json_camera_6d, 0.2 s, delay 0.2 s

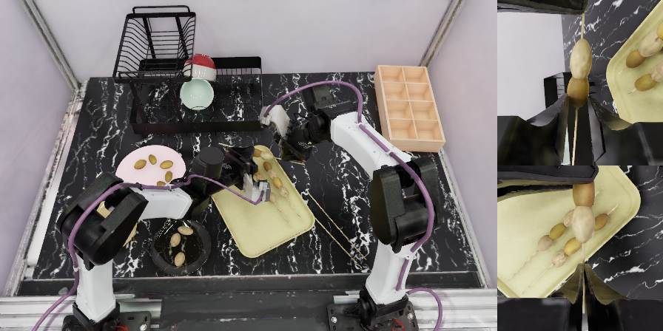R 93 -23 988, -61 26 75, 26 -82 51, 1. L 6 -30 1005, 75 -34 56, -5 82 57, 21. Camera 956, -1 -53 -85
{"right": {"position": [0.093, -0.023, 0.988], "rotation": [-0.746, -0.506, -0.433, 0.264, -0.821, 0.506], "gripper": 0.001}, "left": {"position": [0.006, -0.030, 1.005], "rotation": [0.656, 0.458, -0.600, -0.054, 0.821, 0.568], "gripper": 0.021}}

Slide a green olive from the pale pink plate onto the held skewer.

{"right": {"position": [0.093, -0.022, 0.988], "rotation": [-0.747, -0.508, -0.430, 0.264, -0.819, 0.509], "gripper": 0.000}, "left": {"position": [0.006, -0.029, 1.006], "rotation": [0.651, 0.460, -0.603, -0.060, 0.824, 0.564], "gripper": 0.018}}
